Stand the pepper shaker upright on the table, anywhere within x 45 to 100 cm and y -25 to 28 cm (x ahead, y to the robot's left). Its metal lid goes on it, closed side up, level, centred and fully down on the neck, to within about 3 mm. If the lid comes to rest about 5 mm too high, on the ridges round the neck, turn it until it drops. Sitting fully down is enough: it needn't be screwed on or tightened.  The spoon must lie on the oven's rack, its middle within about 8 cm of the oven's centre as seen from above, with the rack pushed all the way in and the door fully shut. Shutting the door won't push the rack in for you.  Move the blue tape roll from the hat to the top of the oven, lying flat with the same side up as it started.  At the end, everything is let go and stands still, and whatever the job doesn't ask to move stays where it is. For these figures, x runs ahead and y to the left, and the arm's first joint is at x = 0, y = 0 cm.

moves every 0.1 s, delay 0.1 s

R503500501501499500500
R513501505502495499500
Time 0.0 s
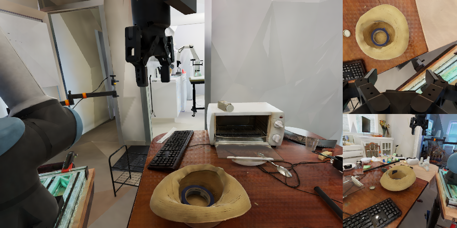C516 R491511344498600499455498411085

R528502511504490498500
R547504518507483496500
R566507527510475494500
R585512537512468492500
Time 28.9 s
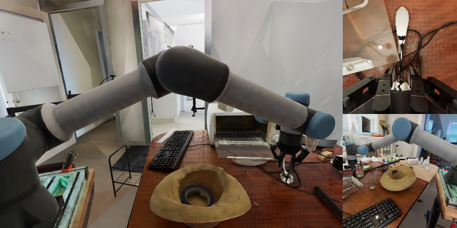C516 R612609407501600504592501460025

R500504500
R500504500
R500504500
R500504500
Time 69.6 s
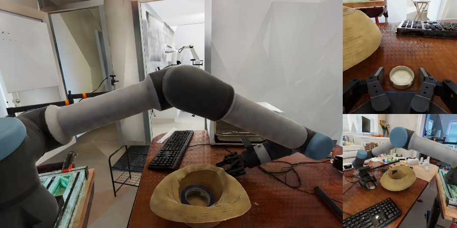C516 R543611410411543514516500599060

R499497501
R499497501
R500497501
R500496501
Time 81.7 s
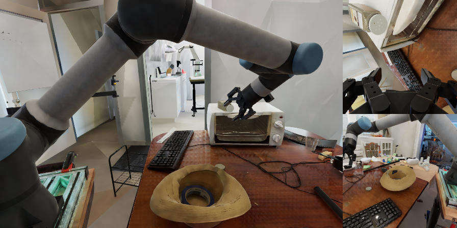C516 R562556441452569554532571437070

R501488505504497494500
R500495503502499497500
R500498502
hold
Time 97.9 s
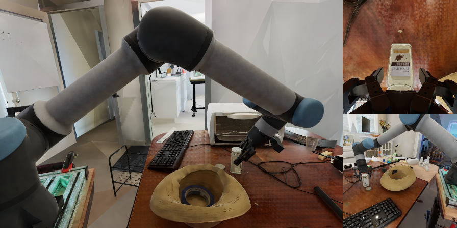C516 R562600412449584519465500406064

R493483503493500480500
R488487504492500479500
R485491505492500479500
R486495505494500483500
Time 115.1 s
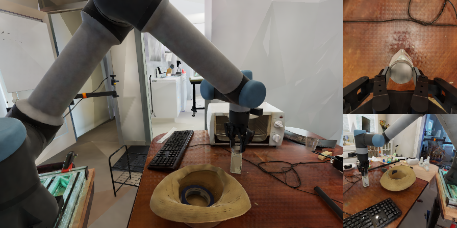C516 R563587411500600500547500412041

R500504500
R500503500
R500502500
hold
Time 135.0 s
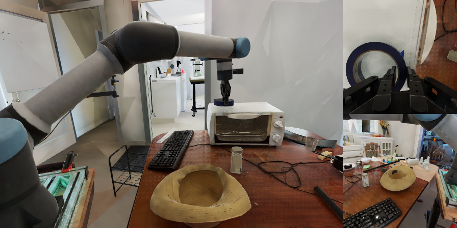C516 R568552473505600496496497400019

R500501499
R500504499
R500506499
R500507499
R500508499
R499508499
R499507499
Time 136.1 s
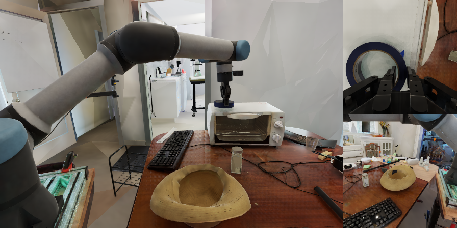C516 R568555473506600496496497400019

R500506499
R499507499
R499507499
R499507499
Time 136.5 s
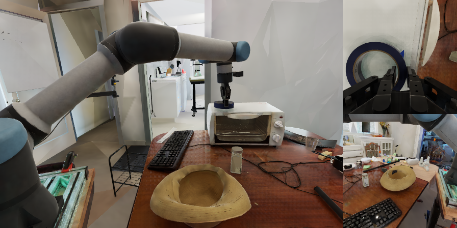C516 R568556473506600496496497400019

R499506499
R499506499
R499506499
R499506499
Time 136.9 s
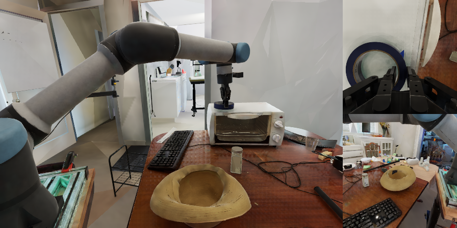C516 R568557473506600496496497400019

R499506499
R499505499
R499504499
R499503499
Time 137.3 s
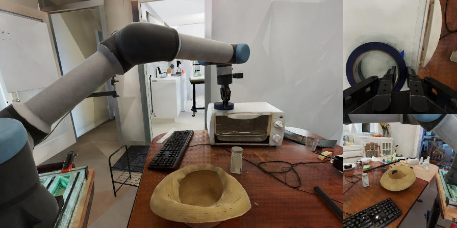C516 R568558473506600496496497400019

R499502499
R499502499
R499502499
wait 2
R500501499499500500519
R500501499499500500519
R500501499499500500519
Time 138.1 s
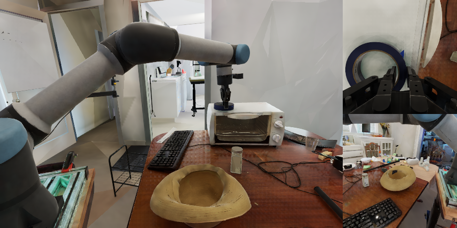C516 R568558473506600496496497400019

R500501499499500500519
R500500499500500500512
hold
hold
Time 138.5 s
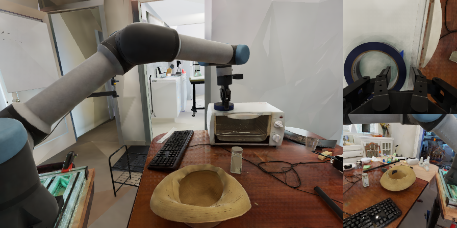C516 R568559473506600496496496400038

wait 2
R500498500
R500498500
R500498500
R500492500
R500486500
R500484500
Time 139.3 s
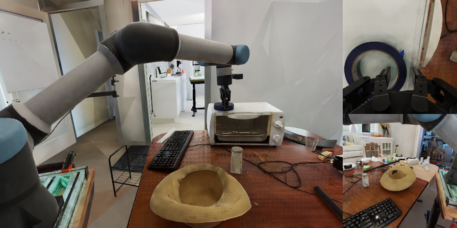C516 R568558473506600496496496400038

R500480500
R500478500
R500479500
R500477501
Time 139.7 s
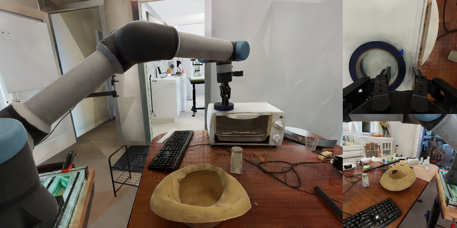C516 R568555473506600496496496400038

R500476501
R500478501
R500477501
R499476502
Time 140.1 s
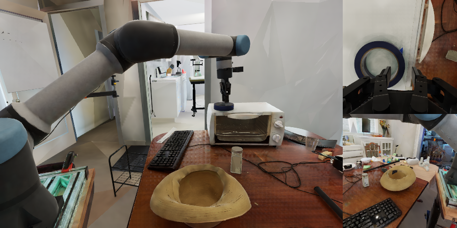C516 R568549473506600496496496400038

R499478502
R499483502
R499488501
R499493501
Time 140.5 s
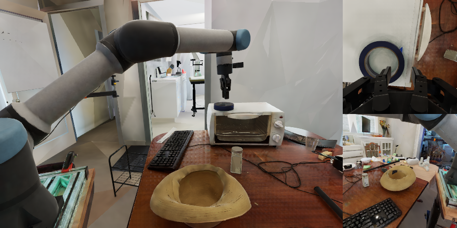C516 R568545473506600496496496400038

R499496501
R499497501
R500498501
R500498501
hold
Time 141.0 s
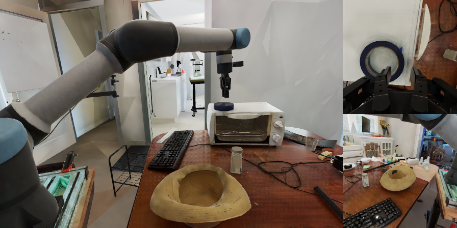C516 R568544473506600496496496400038

hold
hold
hold
R500502500
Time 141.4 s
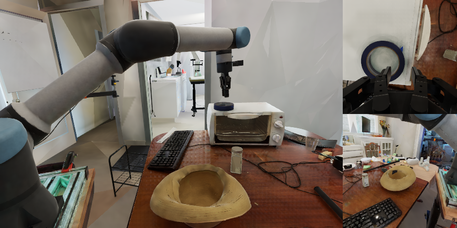C516 R568543473506600496496497400038

R500502500
R500502500
R500502500
R500502500
R500502500
R500502500
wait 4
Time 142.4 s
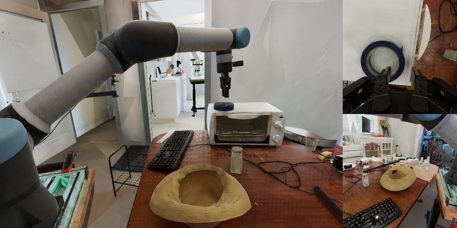C516 R568543473506600496496496400038

hold
hold
hold
hold
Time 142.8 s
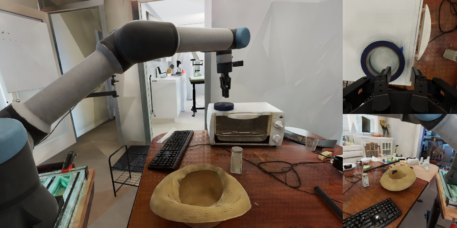C516 R568543473506600496496496400038

done
